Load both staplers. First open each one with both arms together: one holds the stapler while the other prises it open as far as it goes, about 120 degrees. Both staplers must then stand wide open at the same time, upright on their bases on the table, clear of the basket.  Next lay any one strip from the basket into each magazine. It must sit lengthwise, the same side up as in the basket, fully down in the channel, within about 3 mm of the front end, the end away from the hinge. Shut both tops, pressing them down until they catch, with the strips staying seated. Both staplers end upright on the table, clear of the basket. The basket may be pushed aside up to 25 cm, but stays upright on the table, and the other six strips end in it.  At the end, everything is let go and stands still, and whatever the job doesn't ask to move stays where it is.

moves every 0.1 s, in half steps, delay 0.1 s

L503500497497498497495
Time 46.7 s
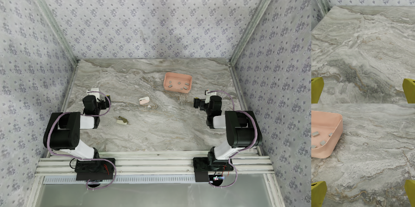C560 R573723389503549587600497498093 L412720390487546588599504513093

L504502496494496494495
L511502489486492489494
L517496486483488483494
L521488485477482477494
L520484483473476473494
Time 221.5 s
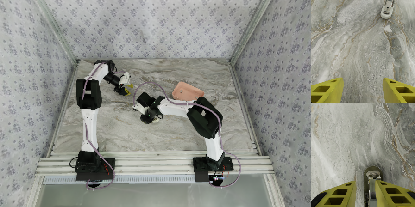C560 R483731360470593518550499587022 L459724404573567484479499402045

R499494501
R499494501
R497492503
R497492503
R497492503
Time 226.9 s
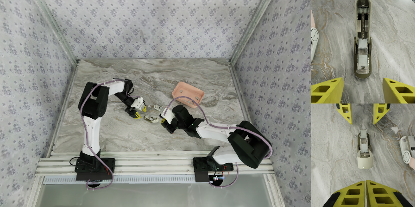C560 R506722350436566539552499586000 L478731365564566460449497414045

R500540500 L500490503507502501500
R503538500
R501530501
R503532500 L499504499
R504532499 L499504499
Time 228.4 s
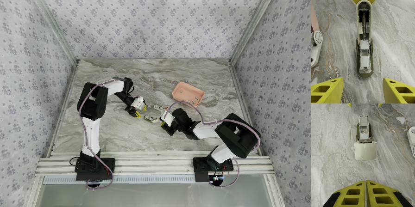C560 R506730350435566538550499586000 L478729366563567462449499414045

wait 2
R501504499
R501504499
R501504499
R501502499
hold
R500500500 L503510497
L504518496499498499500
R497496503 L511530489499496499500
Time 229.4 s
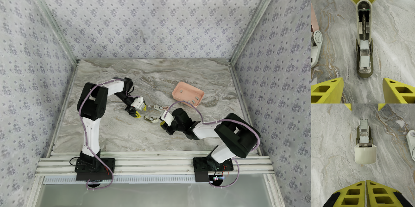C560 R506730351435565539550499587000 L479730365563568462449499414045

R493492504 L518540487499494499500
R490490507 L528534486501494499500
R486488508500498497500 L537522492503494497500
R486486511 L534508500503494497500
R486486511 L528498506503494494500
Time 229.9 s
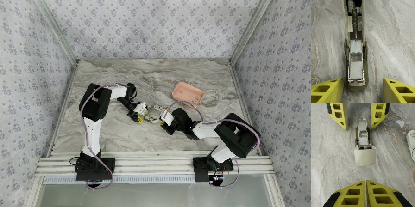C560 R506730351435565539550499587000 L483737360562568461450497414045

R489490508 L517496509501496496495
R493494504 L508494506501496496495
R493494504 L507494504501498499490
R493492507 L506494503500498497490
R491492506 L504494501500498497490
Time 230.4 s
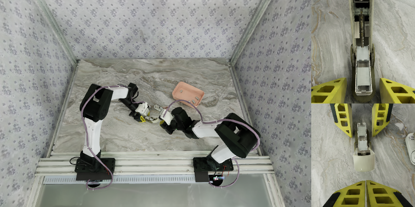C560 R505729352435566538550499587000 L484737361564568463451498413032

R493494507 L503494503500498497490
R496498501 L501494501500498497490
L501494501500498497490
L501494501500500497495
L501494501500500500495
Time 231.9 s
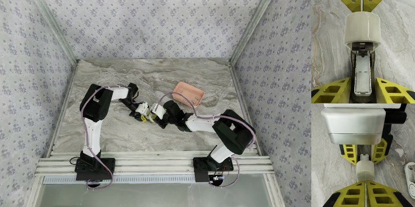C560 R494722357434565537547497588000 L484737361564568463451499413027

R493502507496506501500 L501496501501500499518
R499500507497506503500 L501496501501500499518
R500498506497506503500 L501496501501500499512
R500498503497506503500
R500498503497506503500
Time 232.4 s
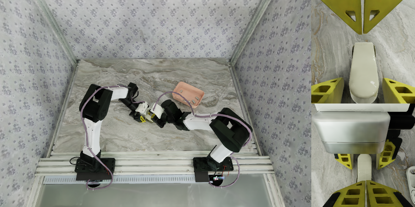C560 R493723358434566537547498588000 L484736362564568464451499413044

R501498504499506501500
R500498503 L493498504
L484494510499498499500
R493496504 L462482527499490499500
R489494508 L445472538500484500500
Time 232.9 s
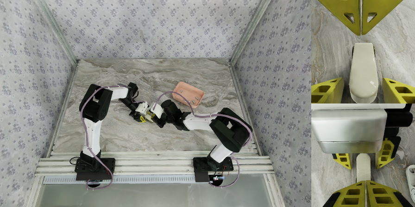C560 R493723358435566538549499587000 L484735362564567464452498412044

R489494508 L450478535501486499500
R482494513 L450472538501484499500
R476496513 L453472535501484499500
R476496513 L457474531501484499500
R476502513 L460476528501484499500
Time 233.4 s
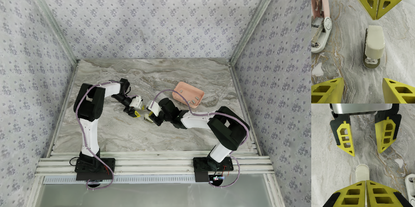C560 R488720361434564539549498587000 L474731370568567472464498407044

R479508513 L467480524501486499500
R483522508 L479488515500492500500
R490528504 L487492510
R499530501 L491496506
R499522501 L493498504
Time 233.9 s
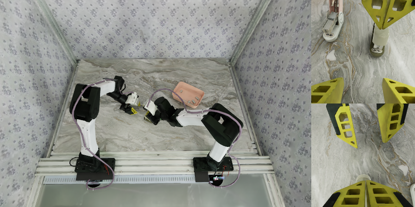C560 R486724362436567537549499587000 L471728372570568476468500405044

R500514503 L493498504
R503518500 L493498504
R506526497 L493498504
R509528494 L494500503
R511532492
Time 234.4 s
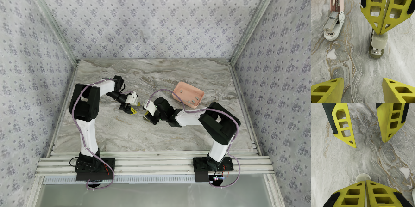C560 R484724364434565539549498587000 L470728373570567477469499405044

R516532490
R516532490
R516532490
R517530489
R517530489496500496500
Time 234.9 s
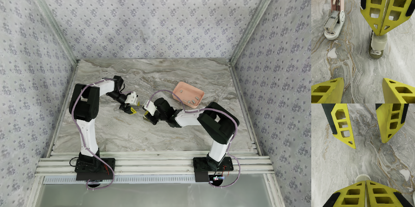C560 R484725364433563539549498587000 L470728373570567477469499405044

R517530489496500496500
R517530489496500496500
R516528490496500496500
R511520492496500496500
R506510494
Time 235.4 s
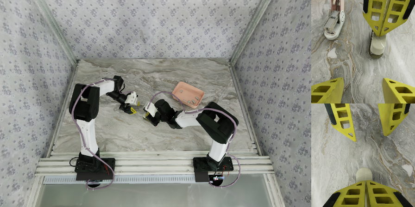C560 R485727363434564539549498587000 L470728373570567477469499405044

R506510494
R506510494
R506510494
R504510493
R506510494
R506510494
R504510496
R504510496
R504510496
R504508496
R504502496 L508498506500502500500
R504494496 L516496510500504500500
R511472497 L538490524500512500500
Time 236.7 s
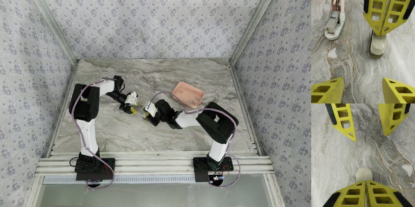C560 R485727363434564539549498587000 L471727374570568478469501405044

R517448500 L555490530497518500500
R534426503500498500500 L572500530493524501500
R544402513 L576516517487528504500
R532386521510498513500 L562524506483524506500
R534382523515494518500 L551530497483520506500
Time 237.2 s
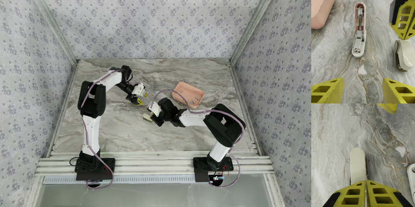C560 R495724362440572536553501585000 L484720385569568474458507409044

R539388523518492521500 L542536492484518507500
R548394523520492520500 L541542490484518507500
R556406523521492521500 L538550485486514506500
R558416522524490521500 L530558479486512506500
R558426522525488523500 L524562476487508507500
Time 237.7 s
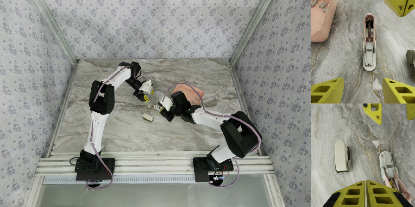C560 R509717365438569538555503583000 L491721387566568467451505413044

R555440522527486521500 L520560480489506506500
R552450524530486521500 L517558483490506504500
R530448521531486520500 L513552487493504504500
R510458524534484520500 L510552490493502504500
R494464531539484520500 L509548492493502504500
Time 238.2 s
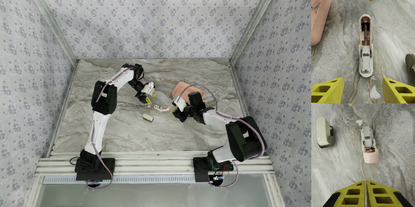C560 R524722364437569536556508582000 L493723385565567464450503414044

R487480535539486520500 L509548492493502504500
R486490540537490517500 L509548492493502504500
R477480542538490516500 L509548492493502504500
R474454551541490516500 L506544492493502504500
R474446554541492516500 L503530494
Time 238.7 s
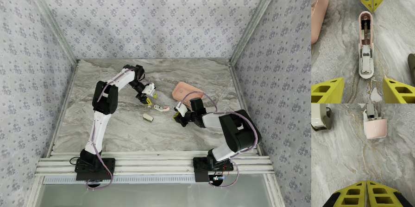C560 R525733362435567535554509584000 L494727385564567462449501414044

R476448552538492516500 L500514497
R477456545534492514500 L499504499
R479458541532492513500
R480456542534492514500
R479450544534494514500
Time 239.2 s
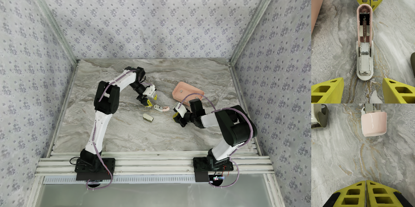C560 R525736363434566536553507584000 L495729384563567462449499414044

R480452542532494513500
R480454542532494513500
R481456541530494513500
R483456537528494511500
R486456534525494509500
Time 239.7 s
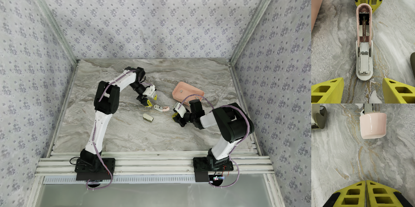C560 R524736365432563538552505585000 L494729384563567462449499414044

R487456530523496509500
R489456531523496509500
R489456531523496509500
R487456530523496509500
R487458527521496507500
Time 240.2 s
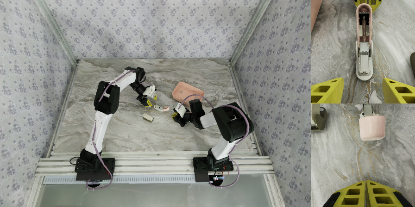C560 R524735366431561539552503586000 L494729384563567462449499414044

R487464524518496507500
R491470520514498506500
R493476516510500504500
R496480513507500501500
R499486510
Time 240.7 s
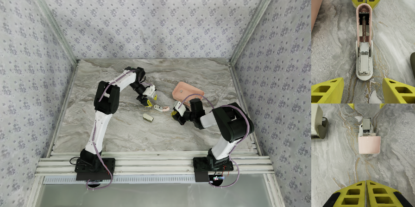C560 R523732368429557542550499586000 L494729384563567462449499414044

R499492507
hold
R501504499
R501506499
R501506499
R503506497
R501506496
R503506497
R503506497
R503506497
R501506496
R500506497
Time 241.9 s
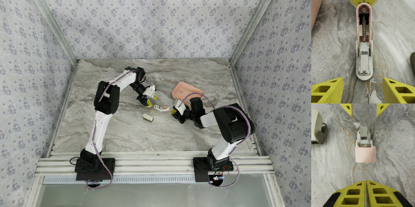C560 R522730369429556543550497587000 L494729384563567462449499414044

R501504499
hold
hold
hold
hold
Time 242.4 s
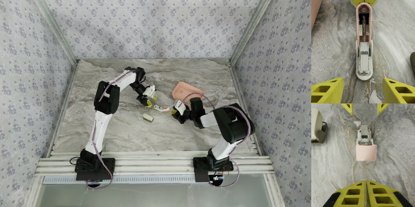C560 R522731369429556542550498587000 L494729384563567461449499414044

hold
R499500501 L501506499
L503516497
R494496506 L510532493
R490494507 L518542493503498497500
R489492508 L530538493506498497500
R487494507 L535524496507498496500
R489496503 L535506504509498494500
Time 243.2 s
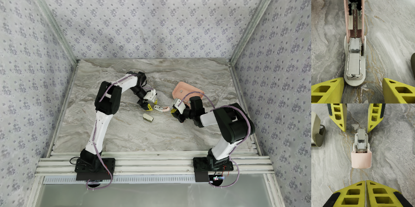C560 R521729371429556543550497586000 L496737379562567459449495414044

R490498501 L530498507509498494500
R494500500 L518496510507496496495
R494500497 L513496510506498497495
R494500497 L510494510506498497490
R494500497 L508494509506498497490
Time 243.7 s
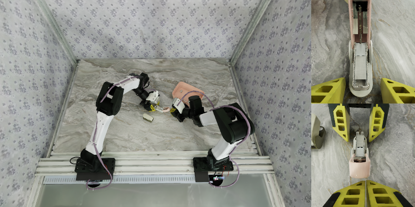C560 R521729371429556543550497587000 L499737379563567461450497414037

R496500499 L508494509506500497490
L507494507506500497490
L506494506503500497490
L506494506503500497490
L504494504503500497495
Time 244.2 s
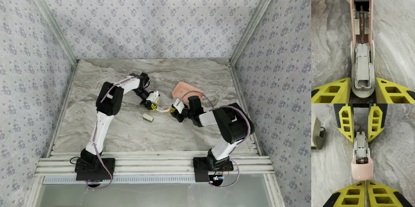C560 R520729371430557543551498586000 L499737380563567462450498414027

L504494504503500497495
R497496503 L504494504503500497495
R494492506 L503496503501500499505
R486484508 L500496503
R482478510 L500496500
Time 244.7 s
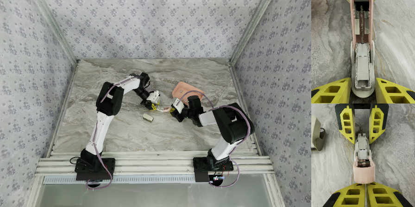C560 R519729371429556543551498586000 L500737380564567462450499414027

R476472513 L500496500
R473468518 L500496500
R470470521 L500496500
R470476521 L500496500
R472486517
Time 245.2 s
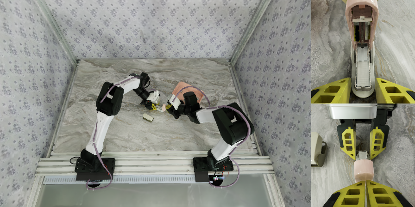C560 R513723375429555543550497587000 L500737380564567462450499414027

R473494515
R482504513
R487512510494502500500
R497520506493502499500 L500498500500500500518
R501522501493502499500 L500498500500500500518
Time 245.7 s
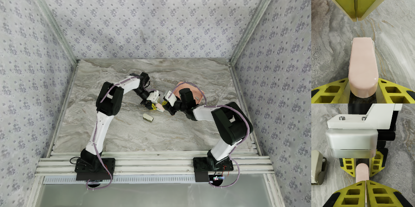C560 R508720377428554544550497587000 L500737380564567463450499414033

R501518501 L500500500500500500512
R501516501
R501516501
R501516501
R501512501 L489498506
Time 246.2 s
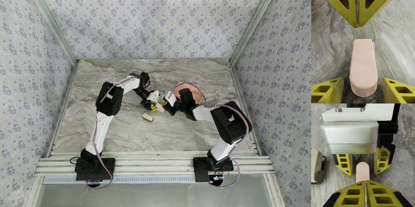C560 R509721377429555543550498586000 L500736380564567463450500414044

R501506501 L479494513499498501500
R496498504 L457484528499490501500
R491496508 L440476542500486500500
R490494507 L435476545500484500500
R482492510 L430468549500482500500
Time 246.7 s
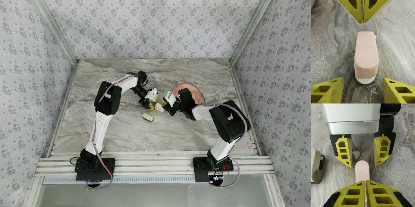C560 R508722378429556543551498586000 L494734385566567466455498410044

R474492511 L436466546501482499500
R473494513 L443466542501484499500
R476502513 L449468536500486500500
R477510511 L456472532500486500500
R483522508 L473480518500492500500
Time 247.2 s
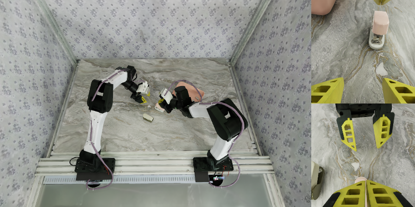C560 R502720381428554543550497586000 L484730393569567475466500406044

R489530503 L484488507
R499532499 L491492503
R500524500 L493494501
R500516500 L493494501
R503520497 L493494501
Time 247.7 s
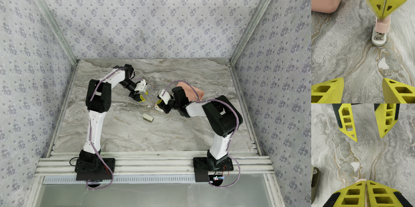C560 R501724382429556543550499586000 L483729394570567475467500406044

R506524494 L494494503
R507528490 L494496503
R510530487 L496498504
R511530486
R513528485
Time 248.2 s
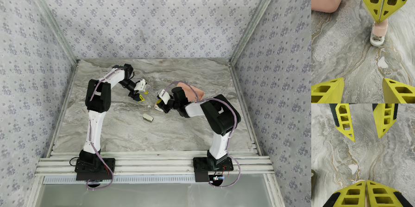C560 R500725383428554544550497586000 L482728394570567476467500405044

R513528485
R513526485
R513526485496500496500
R513526485496500496500
R510522487
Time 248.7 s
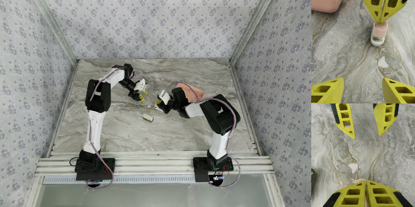C560 R501727382428555543550498586000 L482728394570567476467500405044

R506510494
hold
hold
R501492499 L496496501500498500515
R501484499 L490492504500496500515
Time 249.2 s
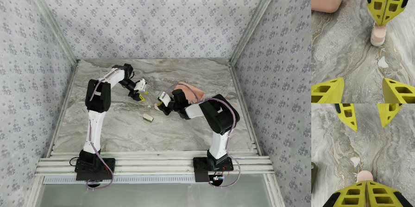C560 R502728381429556542550499586000 L482728394570567476467500405051

R509464494 L477478511500494500508
R517444489 L465466518500490500500
R535428476501500499540 L460458520500490500500
R554418469503500500540 L463456520500490500500
R558430468500498500540 L472464511499492499500
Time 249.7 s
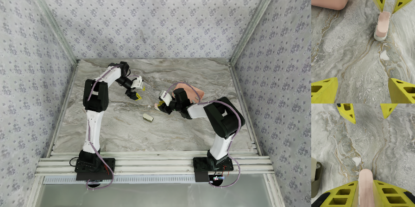C560 R506721379430555544552497586039 L476723398571567480473500404059

R553448462497496500521 L482476504
R541464459494492500513 L487484499
R536472456494492500500 L493486499497498500500
R528472463496492501500 L494488500
R521470468497492503500 L494492500
